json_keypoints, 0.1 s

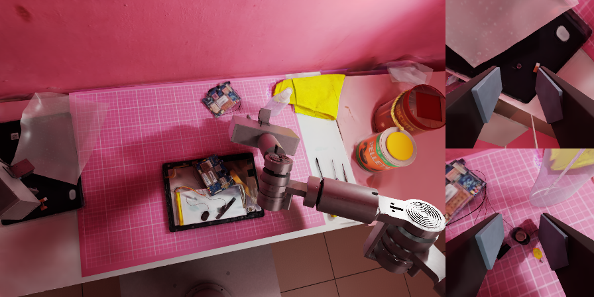R 537 -183 18, 53 -20 -82, -36 -93 0, 40. L 448 374 61, 0 1 -100, -82 -57 -1, 40. Camera 317 78 743, 21 -21 -95, -18 -97 17
{"right": {"points": [472.6, -158.4, 116.7, 547.3, -154.8, 18.2, 525.8, -210.7, 18.0]}, "left": {"points": [447.7, 373.2, 181.3, 423.5, 356.8, 61.1, 472.6, 390.8, 61.5]}}

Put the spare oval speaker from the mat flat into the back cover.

{"right": {"points": [472.8, -157.3, 116.6, 543.1, -165.0, 18.0, 529.8, -198.9, 17.9]}, "left": {"points": [447.5, 373.1, 181.1, 423.7, 357.1, 60.9, 471.9, 390.4, 61.2]}}
